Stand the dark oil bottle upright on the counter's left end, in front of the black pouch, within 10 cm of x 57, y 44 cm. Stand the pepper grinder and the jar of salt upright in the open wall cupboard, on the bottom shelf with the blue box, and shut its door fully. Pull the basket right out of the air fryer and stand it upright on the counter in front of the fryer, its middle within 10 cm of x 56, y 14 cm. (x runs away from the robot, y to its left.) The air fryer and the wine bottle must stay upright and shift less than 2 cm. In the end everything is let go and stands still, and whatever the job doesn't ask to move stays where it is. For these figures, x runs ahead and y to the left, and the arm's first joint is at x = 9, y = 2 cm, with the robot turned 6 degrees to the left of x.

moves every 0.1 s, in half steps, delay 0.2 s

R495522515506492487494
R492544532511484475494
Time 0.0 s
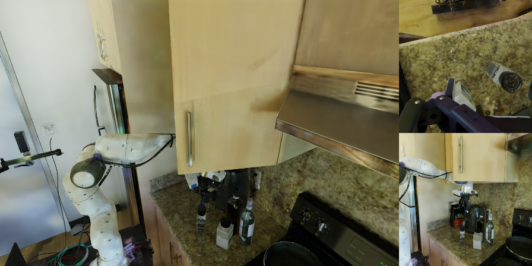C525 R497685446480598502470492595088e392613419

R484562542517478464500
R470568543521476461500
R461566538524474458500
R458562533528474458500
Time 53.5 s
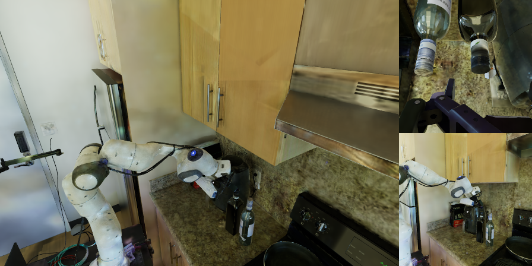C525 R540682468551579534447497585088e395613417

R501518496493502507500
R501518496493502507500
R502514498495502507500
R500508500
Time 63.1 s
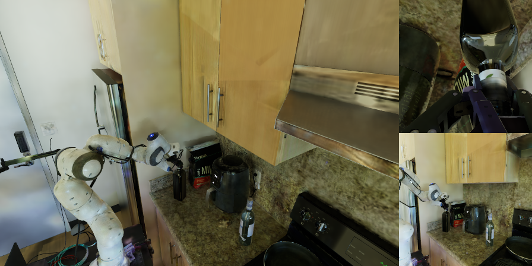C525 R463699542534585540425499566030e380613422

R478474565507498493490
R485478556507498493490
R491478549507500493490
R496478544507500493490
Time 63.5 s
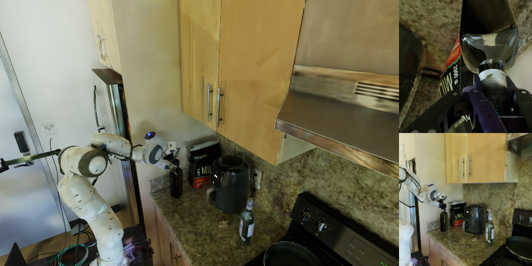C525 R458701549533585541423499564030e382613425

R504478532506502491490
R513478524506502491490
R515484515507504493490
R515488511505504493490
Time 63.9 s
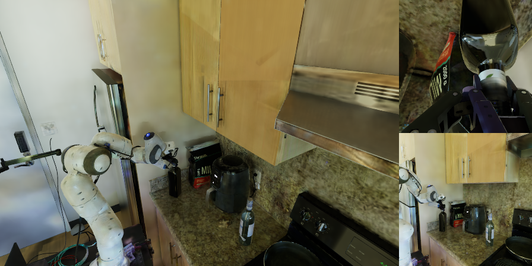C525 R455703553533584542422499563030e384613427

R514494509505504493490
R512500508503504495490
R511502506503504495490
R509502504
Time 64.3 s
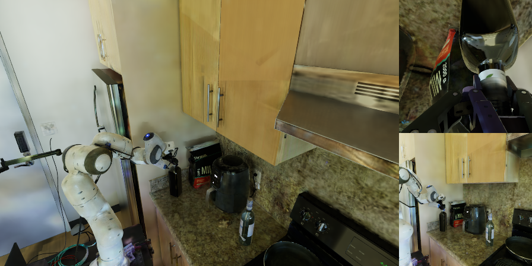C525 R456703554534584543423500563030e384613428

R509502502
R509502502
R506502501
R506502501
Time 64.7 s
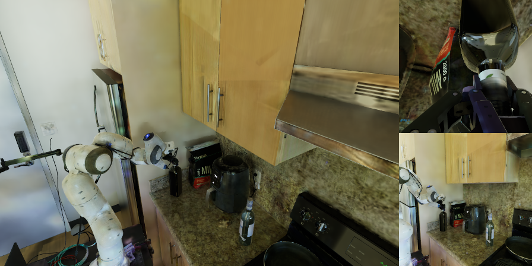C525 R456703554535583543423500563030e384613428

R506502501
R504502499
hold
hold
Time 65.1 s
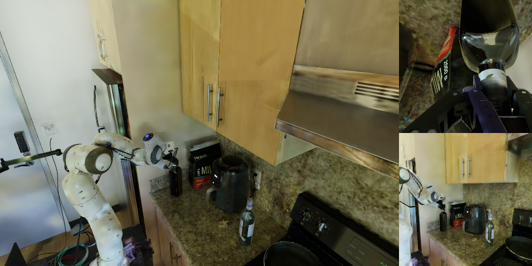C525 R457703555537582543424500565030e384613429

hold
hold
R502502498498500500540
R502502498498500500540
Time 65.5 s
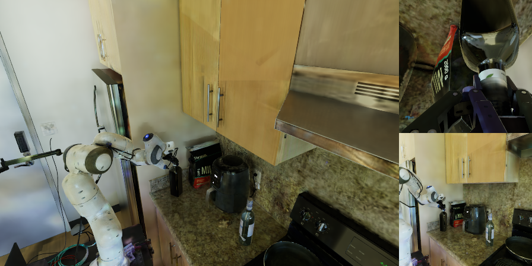C525 R457703555537582543424500565030e384613429

R502502498500500500540
R498500500500500500531
R496498501500498500522
R496496501500498500513
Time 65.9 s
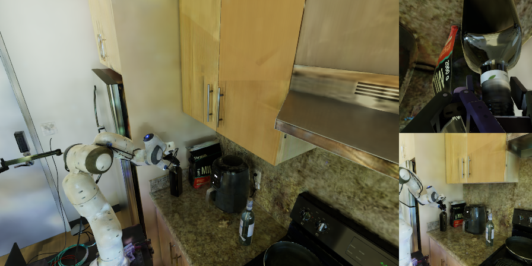C525 R458703554537582543424500565056e384613429

R496496501500500500505
R496496501
R496496501
R496496501
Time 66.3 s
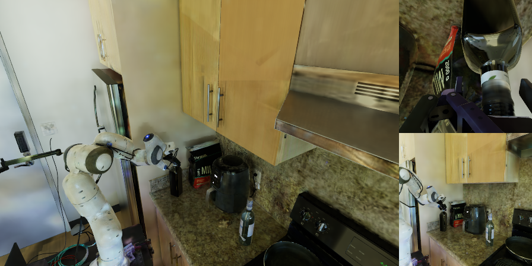C525 R457703555537582543424500565070e384613429

R498496500
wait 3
R491482487
R484466479
R475448468
R469440459
R472438451
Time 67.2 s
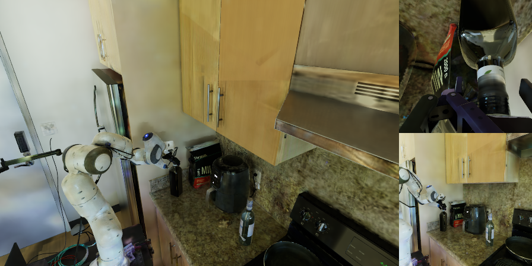C525 R456699554537582544424500565070e382613427

R475442446
R491458434496502503500
R506472427497504505500
R524492424495506507500
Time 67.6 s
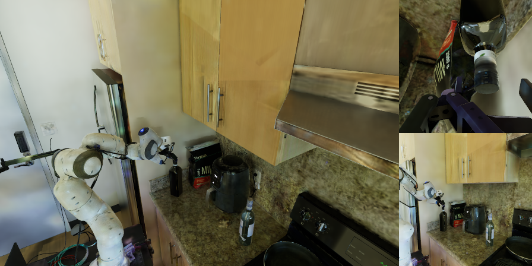C525 R453688548538582543424500566070e376614419

R536506426495506507500
R544518432495506507500
R547528438495506507500
R552536443494506509500
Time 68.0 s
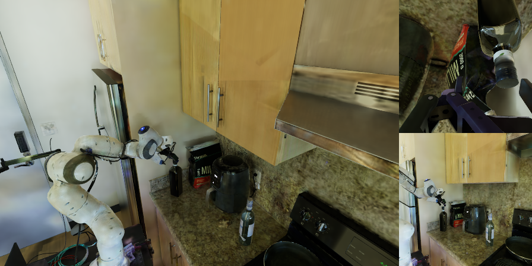C525 R458687540538583541427499568070e374614415

R557540446494506509500
R565546448494506509500
R574552453494508509500
R573554459494508509500
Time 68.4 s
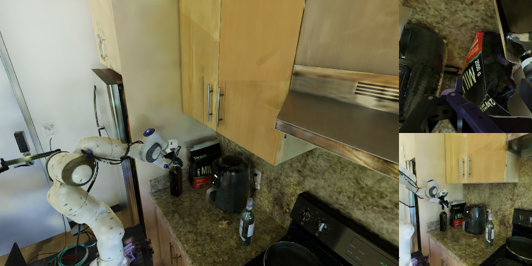C525 R468691531537585537430499572070e376614414

R574556463494508509500
R577556466496506509500
R584554469495506507500
R569542480499504504500
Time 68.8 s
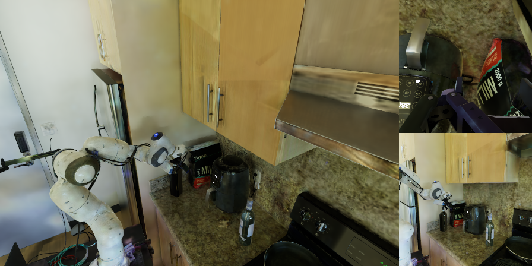C525 R476698525535588533434499575070e379613417

R570544482499506504500
R574548481497506505500
R581552476497508505500
R570544482497506505500
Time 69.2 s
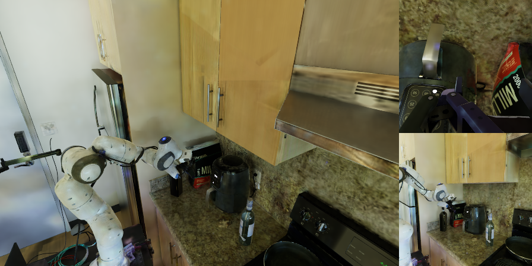C525 R486704519534590529437498578070e385613421

R574546481496506503500
R576550481496506503500
R579552476496506503500
R573548479496504503500
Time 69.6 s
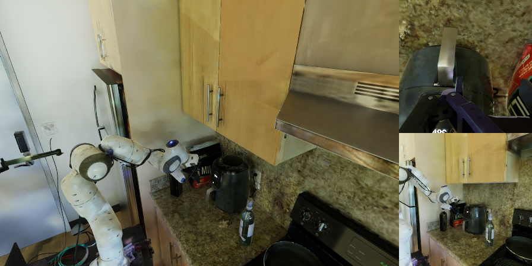C525 R494710516533591526440498580070e390613424

R566544483496504501500
R556538487
R549534490498502500500
R543530489498502498500
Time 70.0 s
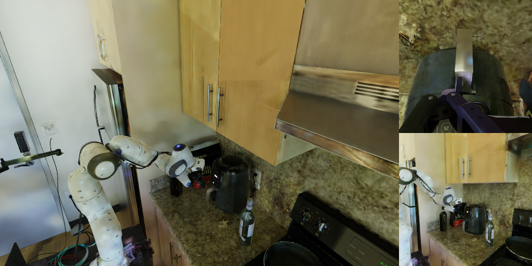C525 R502715512532592524443498582070e396613428

R539526490
R535522491498502498500
R533522491
R533520491
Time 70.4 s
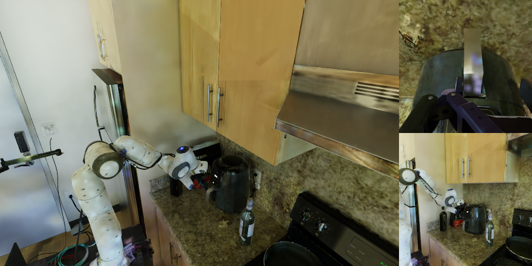C525 R506718511532592523445498583070e400614430

R533520491496500499500
R531520492
R525516493
R521514494
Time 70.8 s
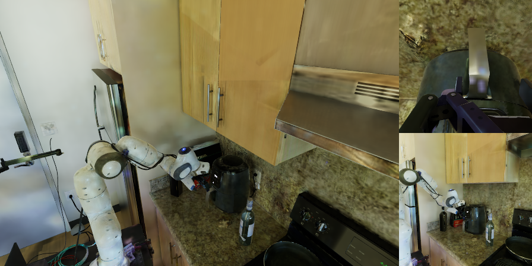C525 R508720510532592522445499584070e402614431

R517512495
R515510495
R515510495
R515510495
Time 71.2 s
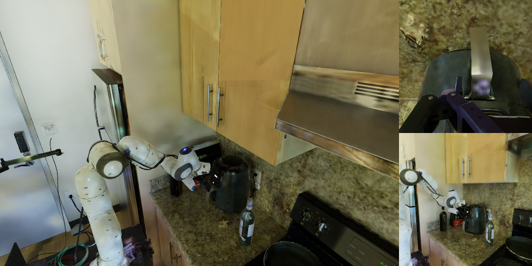C525 R508720510532592522445499584070e403614432

R513510495
R512506498
R506504501
hold
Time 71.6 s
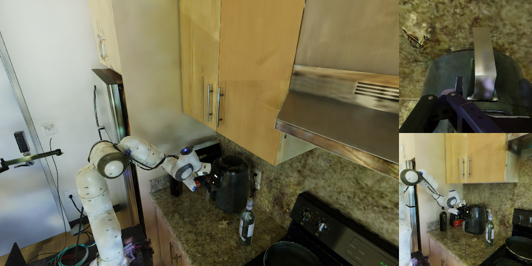C525 R510721510532592521445500584070e403615432

hold
hold
hold
hold
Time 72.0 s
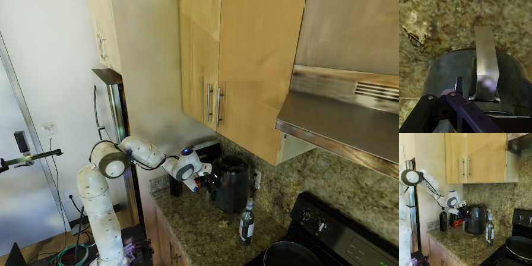C525 R511722510532592521445500583070e405615433

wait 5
R507524505
R516544509
R521560512
R521556512
R521552512
R522542510
R522536510
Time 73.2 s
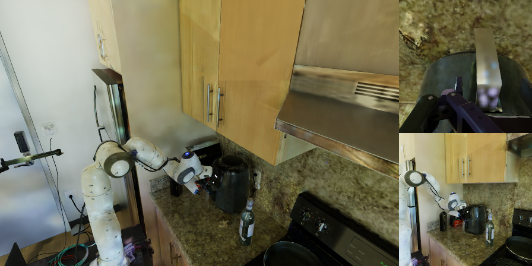C525 R512729511532592521444500583070e409616436

R520530508
R518528509
R516524507
R516524507
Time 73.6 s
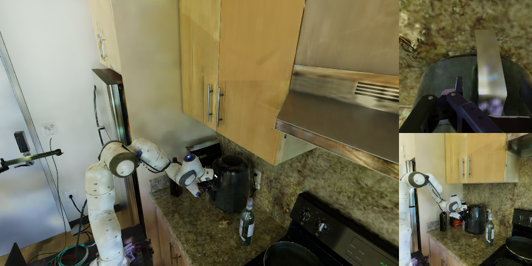C525 R514733512532592521444500583070e412618438

R516524507
R513520506
R511516504
R509510504
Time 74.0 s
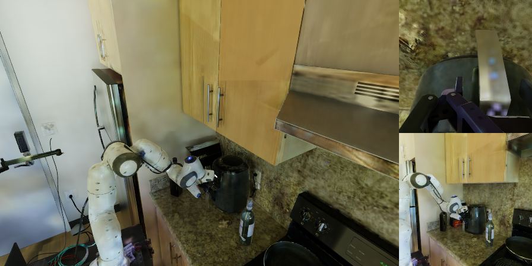C525 R515736513532592521444500583070e414619440

R509506502
R507506503
R507506503
R504506501
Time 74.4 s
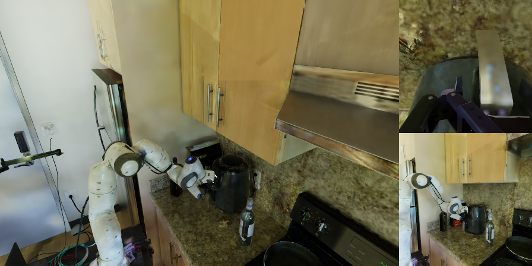C525 R516737513532592521444500583070e415619440

R502504502
hold
hold
hold
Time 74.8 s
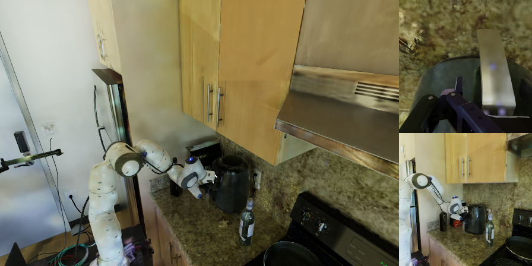C525 R516738513532592521444500583070e416620441

hold
R500500500500502500460
R500500500500502500460
R500500500500502500460
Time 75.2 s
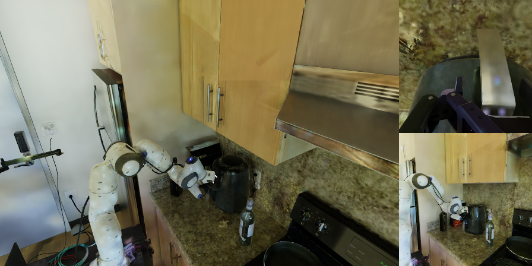C525 R516738513532592521445500583066e416620441

R500500500500500500460
R500500500500500500460
R500500500500500500461
R500500500500500500469
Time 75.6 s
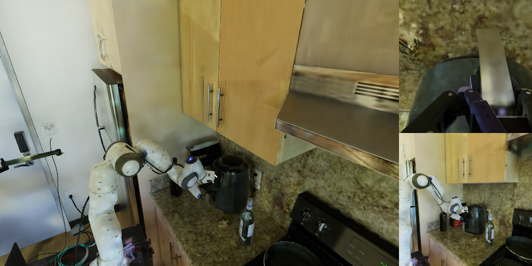C525 R516738513532592521445500584031e416620441

R500500500500500500469
R500500500500500500469
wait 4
R486498491
R474498483
R451498467
R427498451
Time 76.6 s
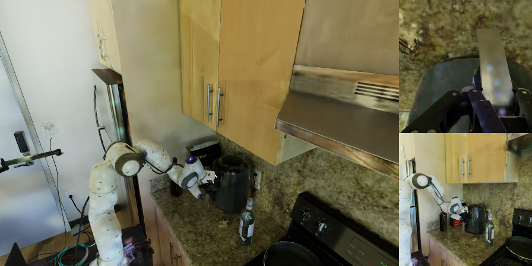C525 R516738513533592521445500584031e415620441

R404496438
R385494425
R369492414497500507490
R362490409497500507490
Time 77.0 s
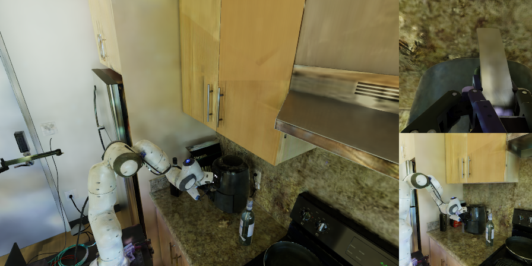C525 R513738511535591522445500584031e412618439

R382492421497500507490
R385490423
R387488427
R383486423
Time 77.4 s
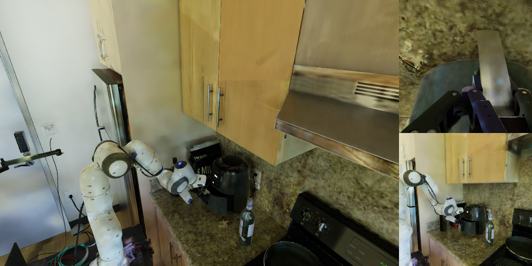C525 R501738503533592522445500583032e404615432

R376484419
R382484421
R383482423499504504490
R392478428497504505490
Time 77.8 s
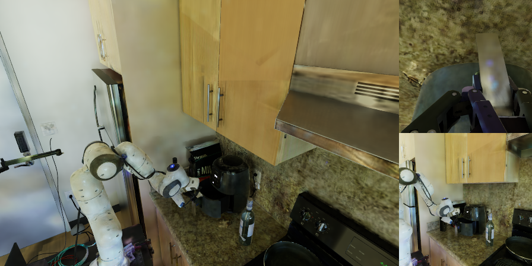C525 R489739495532592521444500583032e396613426

R402474436497502505490
R427472451
R439474459498502502490
R446480464
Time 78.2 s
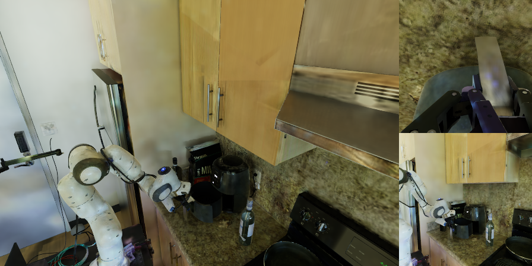C525 R477739487529594519445500583032e386613418

R448488465497502505490
R453490469
R458492472
R462492475
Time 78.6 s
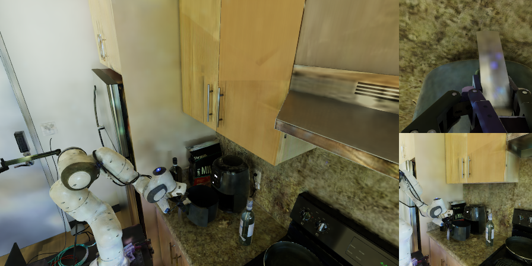C525 R471738484528594518445500584032e379614413

R463494477498500502490
R463494477
R463496477497500505490
R467496478
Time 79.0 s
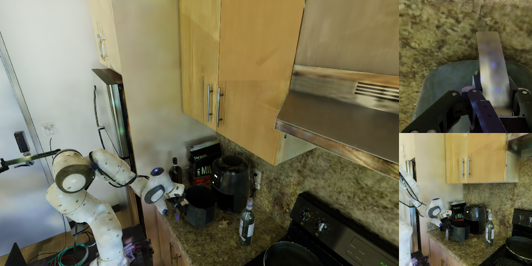C525 R469738482527595518445500584032e376614411

R472496481
R475496485
R479496486
R479496486
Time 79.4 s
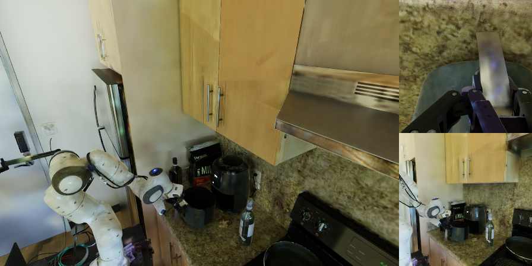C525 R467738481527595517445500584032e374615409

R482496489
R486496493
R493496497
R500496500
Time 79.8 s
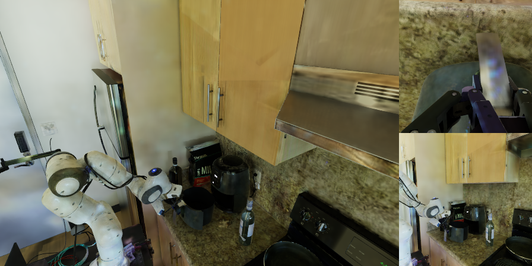C525 R464738479525595516446500584032e372615407

R505496503
R509496504
R509496504
R509496504
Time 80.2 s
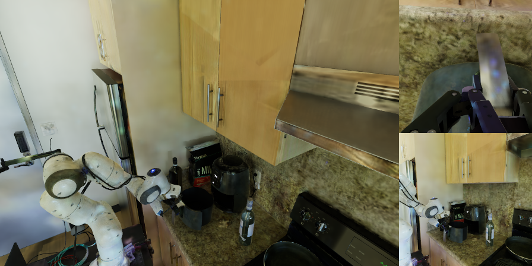C525 R463738479525595516445500584032e371616406

R509496504
R509496504
R509496504
R509496504
R509496504500500498538
R509496504500500498538
R509496504500500498538
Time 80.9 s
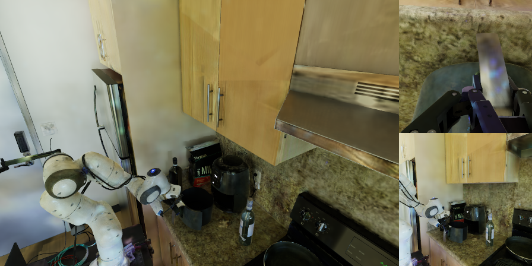C525 R464738479525595516445500584032e370616406

R501506496500500502530
R492516489499502504521
R489520488499502504512
R490518490
